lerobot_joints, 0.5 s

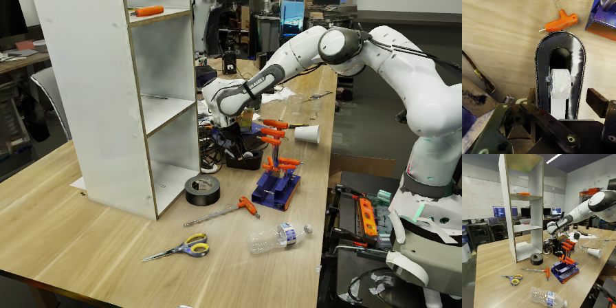R joints -37 62 32 -74 -39 104 -9, 599 -209 43, -40 -8 -91, -21 98 1, 70. Camera 258 896 726, 29 -82 -50, -94 -34 0
{"j1.pos": -37.5, "j2.pos": 62.4, "j3.pos": 31.9, "j4.pos": -73.8, "j5.pos": -39.3, "j6.pos": 103.6, "j7.pos": -9.3, "grip.pos": 85}

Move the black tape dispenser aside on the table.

{"j1.pos": -37.2, "j2.pos": 62.7, "j3.pos": 31.6, "j4.pos": -73.3, "j5.pos": -39.5, "j6.pos": 103.8, "j7.pos": -9.2, "grip.pos": 22}
